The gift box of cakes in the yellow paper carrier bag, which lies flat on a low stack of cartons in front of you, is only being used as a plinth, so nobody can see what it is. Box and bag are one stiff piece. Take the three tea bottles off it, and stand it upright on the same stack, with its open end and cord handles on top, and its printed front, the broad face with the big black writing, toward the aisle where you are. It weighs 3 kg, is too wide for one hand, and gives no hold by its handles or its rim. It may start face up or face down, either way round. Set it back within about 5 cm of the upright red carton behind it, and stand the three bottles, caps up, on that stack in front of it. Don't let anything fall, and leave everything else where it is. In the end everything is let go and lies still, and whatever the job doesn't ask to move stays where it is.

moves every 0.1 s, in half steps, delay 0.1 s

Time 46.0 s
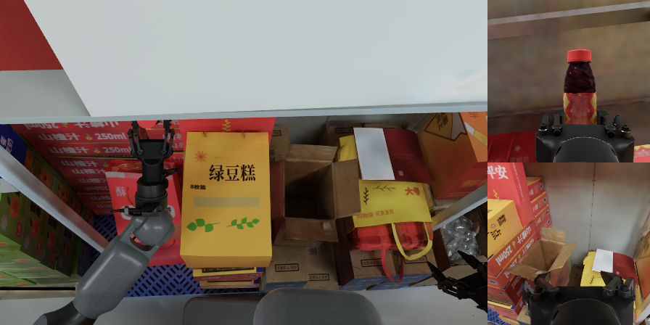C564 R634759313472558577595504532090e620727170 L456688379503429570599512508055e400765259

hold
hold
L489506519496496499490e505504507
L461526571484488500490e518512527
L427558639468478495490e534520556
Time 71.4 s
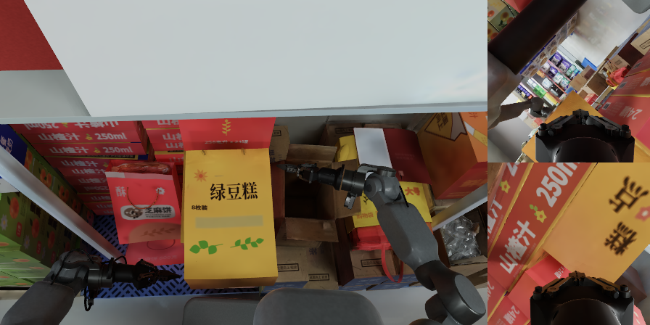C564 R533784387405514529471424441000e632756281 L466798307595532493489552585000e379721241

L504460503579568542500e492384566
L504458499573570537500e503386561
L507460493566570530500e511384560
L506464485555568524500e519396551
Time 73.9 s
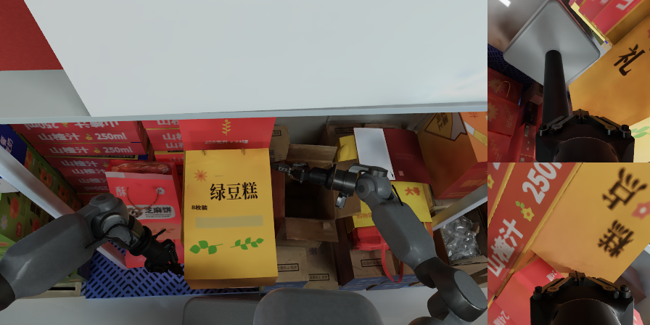C564 R526782386405514529471424441000e633754282 L472783303553580472565484574000e383684263

R478494499502498498500 L513496492498502498500
R472492500 L518494489
R463490503 L524490487499504494500
R457488502504496501500 L526490486499504492500e496516497
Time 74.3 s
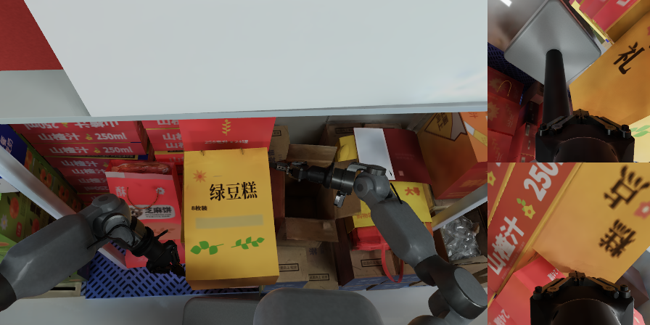C564 R525782387406515530469425441000e633752284 L473783302553580471566484574000e382685263

R455488501e489492523 L524490487501502494500e495518495
R455490501e488490525 L524492487501502494500
R464492499502496500500 L520492491
R464492499 L520494491499502496500
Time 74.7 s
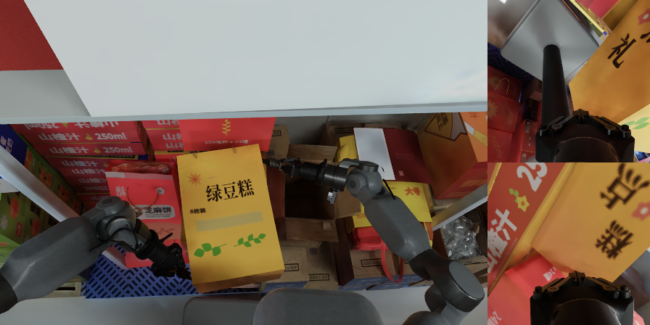C564 R519780390406515530469427439000e631752288 L477782300555578470567481572000e382687263

R460492500504496503500 L522492487499502494500
R462490498 L520492489499502494500e496514499
R460490496 L522492491499502494500
R458490496502496500500 L525492494499500494500
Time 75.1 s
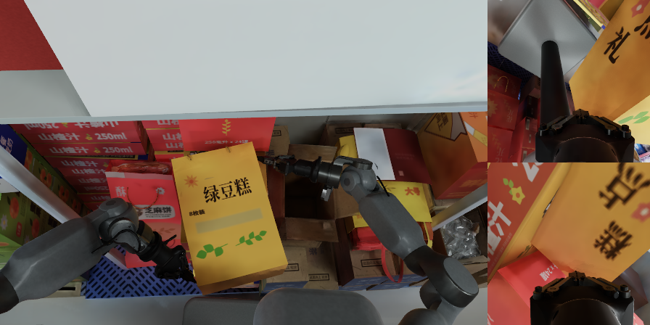C564 R515780391406514530469428438000e629752290 L480781298556577468567480571000e382688263

R460490494e489492519 L523492493499498494500
R459490492e489492519 L523492493499498494500e496514497
R459490492502494502500 L525492494499498494500
R461490492502494502500 L523492495499498494500
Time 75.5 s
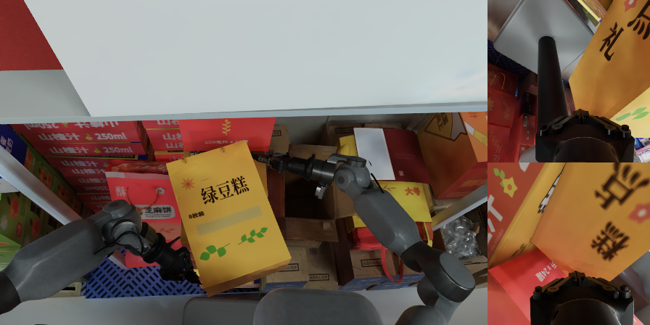C564 R511779393406515530469429437000e627751292 L483780297558575468566479572000e382689264

R459490492 L523492495499496492500
R456490493 L525492496499496492500
R459490492502494502500 L525492496499498494500
R459490490502494502500 L525492498499498494500
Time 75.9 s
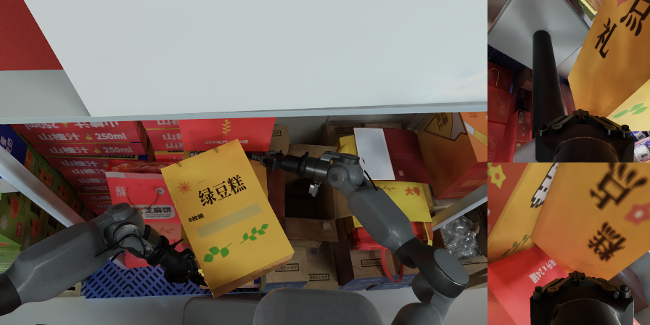C564 R506778394405514529469430436000e624752295 L487779296562572469564477573000e381690264

R457490492 L527492498499496492500e498510502
R461490490 L522492499499494494500e496512497
R459490488e487494516 L524492504499494494500
R457490488502494502500e485494516 L525492506499492492500
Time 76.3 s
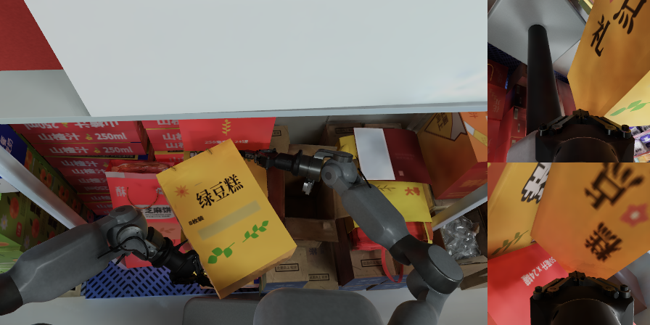C564 R501777394405514529470430435000e622752297 L491778295565570469562475574000e381690265

R460490486502494502500 L525492506499492492500
R458490486500494502500 L525490508499492492500
R458492486 L525492508499492492500
R460490486500494502500 L523492509499492494500
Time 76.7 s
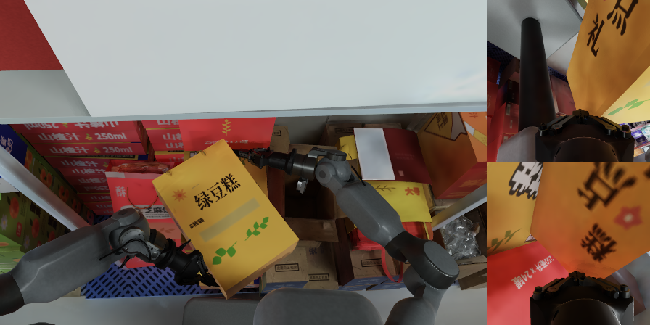C564 R496776394405514528471431434000e619751299 L495777295569566471558473577000e382691265

R460490486502494502500 L523490509499492494500
R458490486502494502500 L525490510499492492500
R460492486500494502500 L523492508499492492500
R460492486 L523492508501492494500
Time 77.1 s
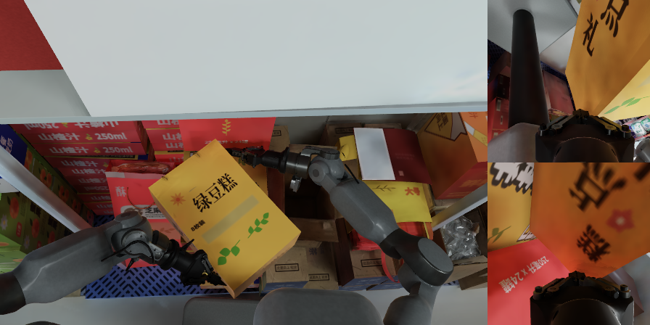C564 R491774394405513527472431433000e616752301 L500775296574563474552472580000e382691267

R458492486500496502500 L525492508499492494500
R462492484499494504500 L523492509499494492500
R462490486501494504500 L523492509501492492500e499510504
R459490488 L525492512501492492500e498512500
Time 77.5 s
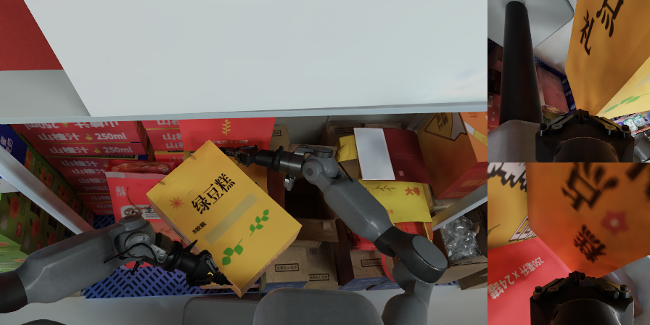C564 R486773395404512526473431433000e613752303 L504775296577560476548471582000e382692267

R466492487 L519490511501492494500
R483496493 L507494505
R496498497 L500498500
R502500502 L499498496
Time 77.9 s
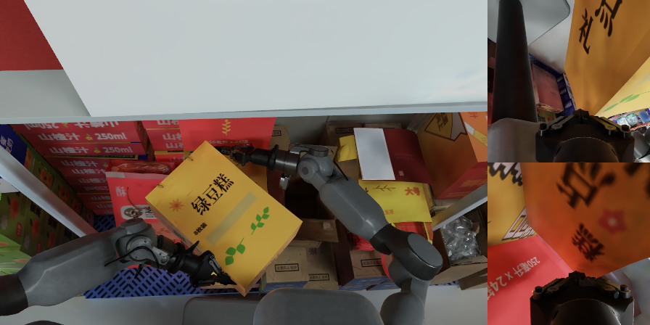C564 R484773395404511525474431432000e612752304 L506774297579558479545469584000e381694266

R503500505 L499500494
R507500505 L497502491
R511500506 L495502493
R515500506e508486503 L495500493
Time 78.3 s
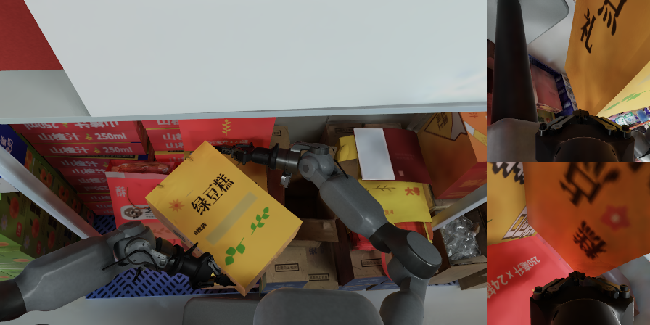C564 R484772395403511524475431432000e611752305 L505774295579558480545469584000e380696264

R517502507e510486503 L495500493
R515500506 L495500493
R511500506 L497500493
R512500504 L499500496
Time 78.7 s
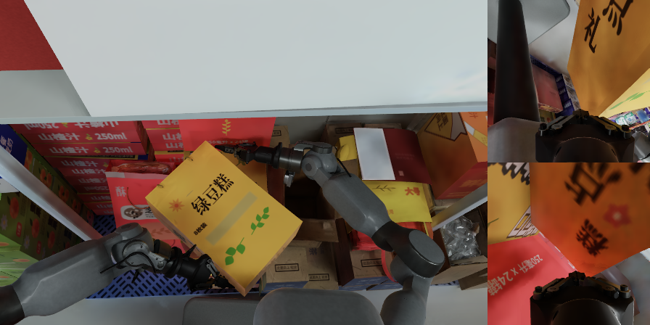C564 R486773396404511524475431432000e612750305 L504774294579558480545469584000e380697261

R512500504 L497500495e499502496
R514500504 L495502495
R512500504 L497500493
R514500504 L497500493
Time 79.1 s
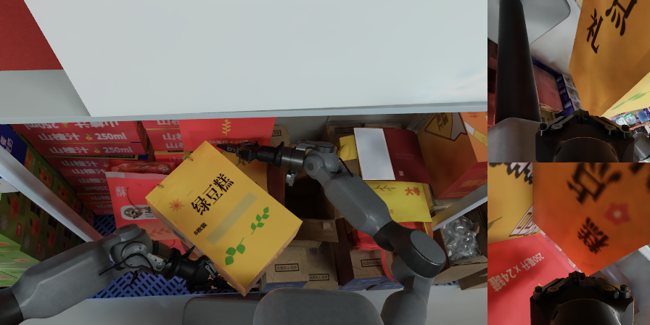C564 R488772397404511524475431432000e613750305 L504774294579558480544469584000e379698259

R512500502 L497500495
R514500504 L497500495
R512500502 L497500495
R512500504 L497500495
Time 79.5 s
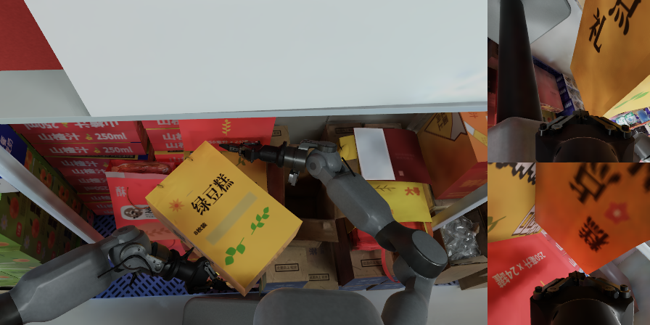C564 R490772397404511524475431432000e614749305 L503774293579558480545469584000e379700258

R512500504 L497500495
R510500503 L499500496
R506500501
hold
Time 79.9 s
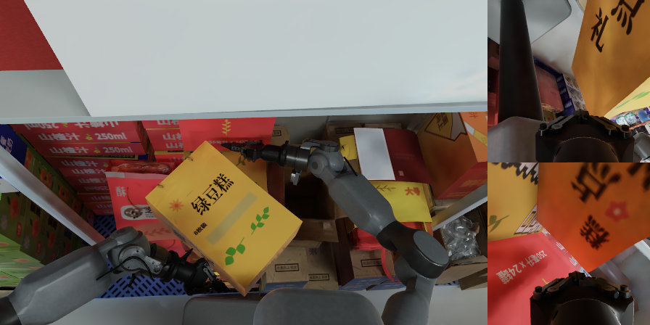C564 R491772397404511524475431432000e614749305 L503774292579558480544469584000e378702255

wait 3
L493496503e498502498
L480486513e496526475
L462472523502500502500e494558448
L451462529e498582435
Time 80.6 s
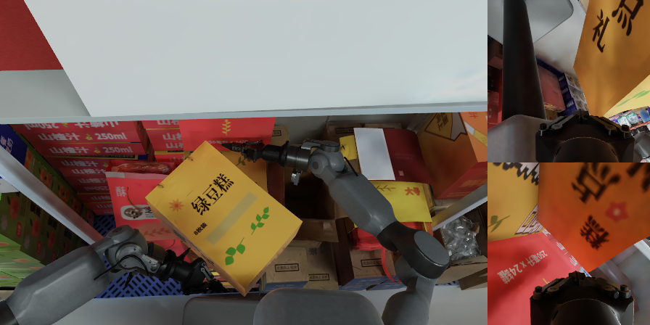C564 R491772397404511524475431432000e614749305 L499772293578559478546470583000e378708250

L448456525e504586436
L455460518502500498500e509582451
L472472512e508556473
L489486508e503524490
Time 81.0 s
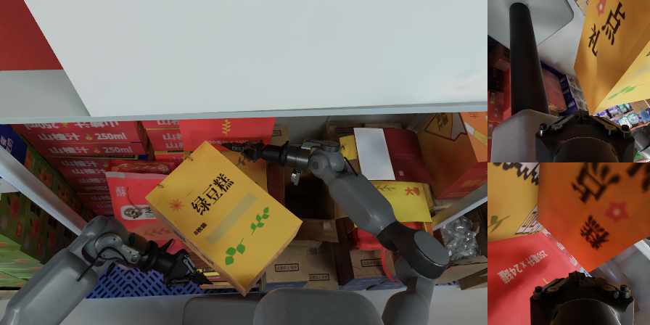C564 R491772397404511524475431432000e614749305 L491765295578559478546469583000e378721241

L497496504
hold
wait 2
R509496493502498500500e507498497
R531484470505494505500e529496482
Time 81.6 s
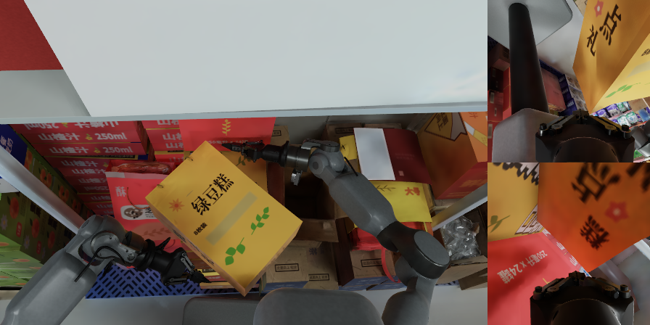C564 R492772397403511524475431432000e617749303 L490764296578559479546469583000e379724239

R564470439513488508500e559490460
R595462403519484509500e586484436
R617454370521478511500e603474416
R628452333523472509500e610462399
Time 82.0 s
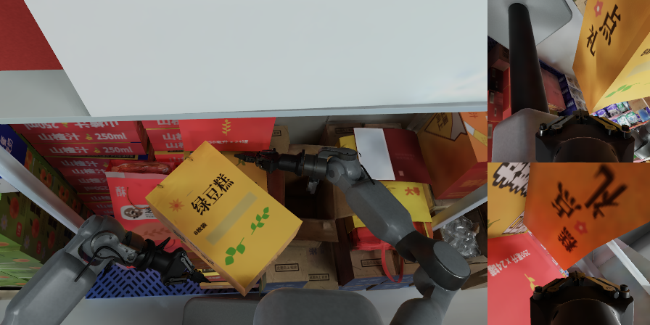C564 R504764381401502514488437423000e627746295 L490764296578559479546469583000e379724239

R632454307523468508500e608448387
R629456289521466505500e599438379
R617464283518464501500e585430379
R604470289514464498500e567428387
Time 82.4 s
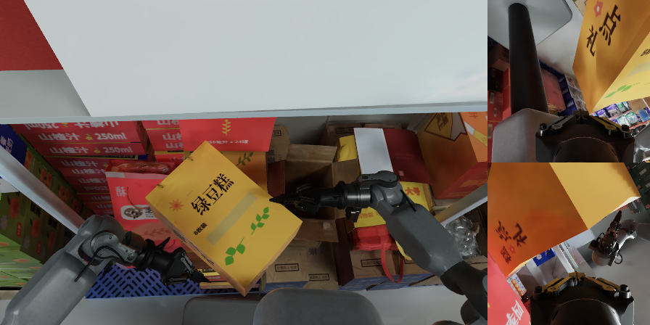C564 R527754342401495489512450414000e646737275 L490764296578559479546469583000e379724239

R588476317510468498500e549434402
R568482358507474497500e533446426
R541490413504484499500e517464454
R517498464e507484479
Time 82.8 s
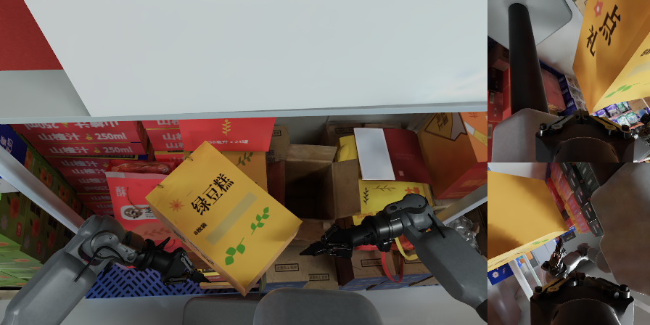C564 R543749309405497468530456415000e655726259 L490764296578559479546469583000e379724239

R503504490
R501502496
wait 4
R491516495494504501500e501502496
R468552481479512507500e499508492
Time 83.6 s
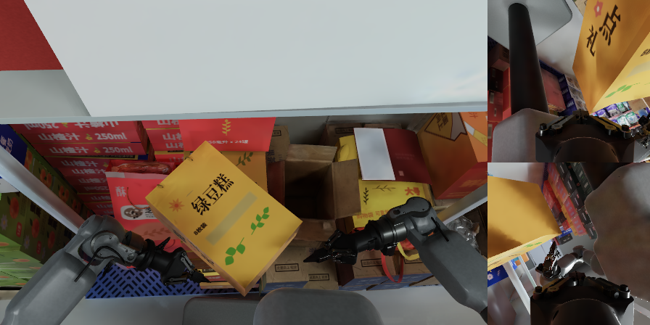C564 R544749306406497467531457415000e656725256 L490764296578559479546469583000e379724239

R445598461457526514500e498518486
R430638439435540515500e499524478
R432664417418550510500e498528471
R445676397409554501500e498526469
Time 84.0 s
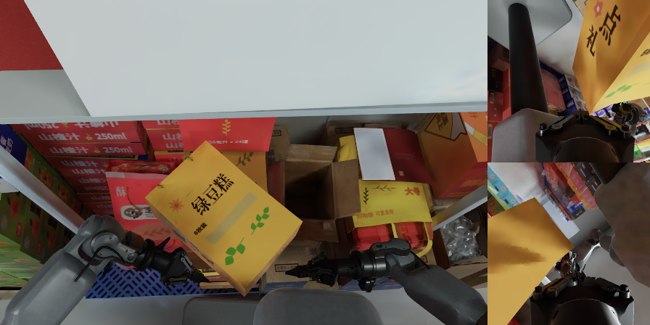C564 R531773299402482500513429430000e656728252 L490764296578559479546469583000e379724239

R465672384410552491500e498522469
R485644385423540485500e498516471
R495592412449524488500e499508482
R498536457479510495500e499504492
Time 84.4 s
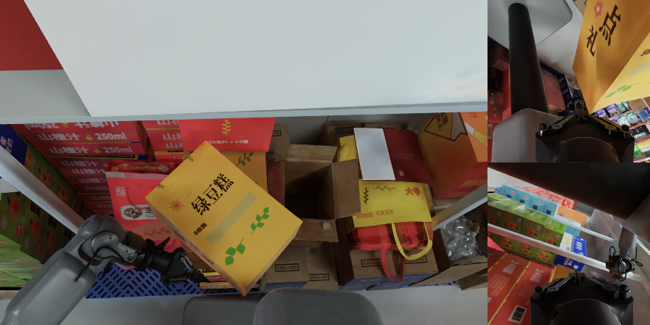C564 R527801280406499535491404472000e655731248 L490764296578559479546469583000e379724239

R498508488494502499500
hold
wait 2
L501496504e499496504
L506488513498494498500e497486508
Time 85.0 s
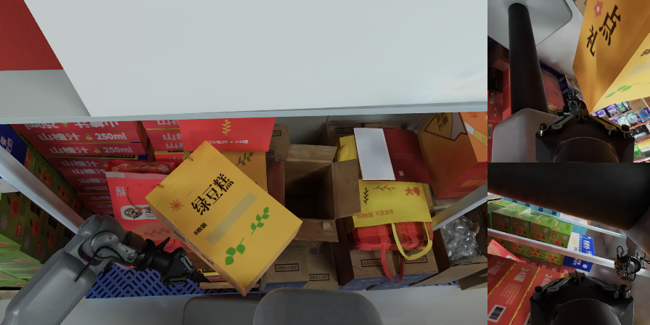C564 R527802278407500536491404475000e655732247 L490764296578559479546469583000e379722240

L514476528495488495500e496474514
L520468541493482495500e494464523
L526460556493478495500e494454529
L530452569491474493500e494444538
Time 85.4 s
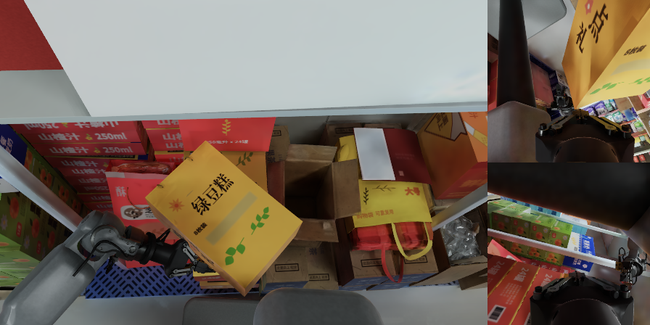C564 R527802278407500536491404475000e655732247 L493759303582555485536471589000e378718243

L532450584489468492500e497434544
L530452597488464496500e501430549
L531456606488462498500e506424557
L532462614488460500500e513420563
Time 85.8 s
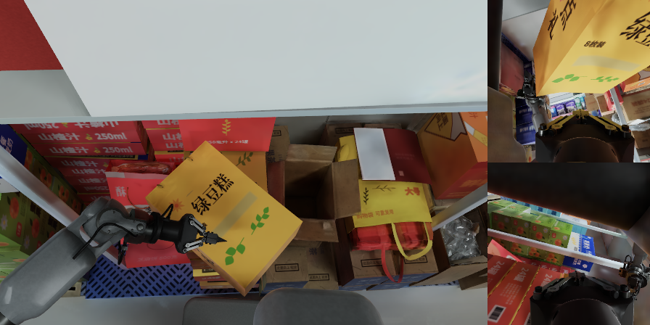C564 R527802278407500536491404475000e655732247 L500748321587550502511478597000e378705252

L529472618488458502500e518422567
L525484617487456506500e526422571
L524494613488456510500e533424574
L523506605488460514500e543426577
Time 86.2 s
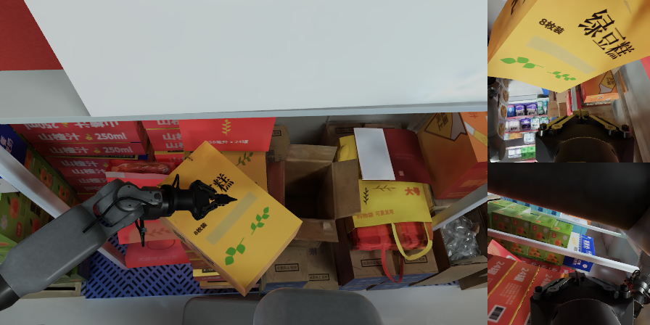C564 R527802278407500536491404475000e655732247 L506743349580554527475488596000e383688267

L521518592487462518500e551430580
L516526581489464523500e555436577
L515532563490468525500e560444574
L513538548492472527500e564450572
